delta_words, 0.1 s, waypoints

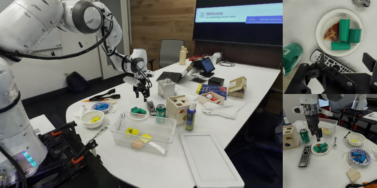R -12 510 949, 1 100 -1, -65 2 76, 80. Camera 631, -1 44 90, 100 2 0

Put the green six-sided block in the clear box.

R right 4 down 22 away 12 tipaway 1 ccw 3 tipleft 1
